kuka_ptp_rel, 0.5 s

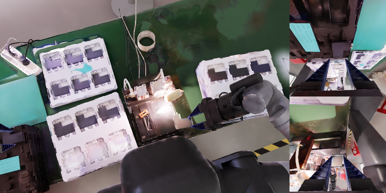R joints 16 -66 -15 -130 -100 77 27, 205 -225 156, 4 55 -83, -100 8 1, 38. L joints -46 81 -36 -57 105 90 15, 364 465 163, -1 -26 -96, 100 -3 0, 53. Camera 129 -1 1085, 24 -8 -97, -31 -95 0

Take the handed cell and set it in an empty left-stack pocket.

R: PTP_REL {A1 -10.12, A2 1.39, A3 12.37, A4 -8.38, A5 9.61, A6 -3.34, A7 15.42}
R: GRIP(22.4)
L: PTP_REL {A1 9.13, A2 8.12, A3 2.49, A4 -23.68, A5 5.11, A6 -8.76, A7 -13.74}
L: GRIP(54.3)
